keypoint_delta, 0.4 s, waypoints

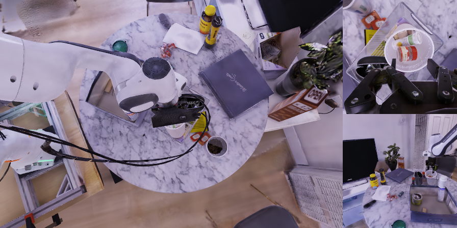R 5 748 174, 12 99 -11, -98 11 -14, 65. Camera 942, 0 98 22, 100 0 0

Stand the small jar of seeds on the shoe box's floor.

R513574497496499494505499499
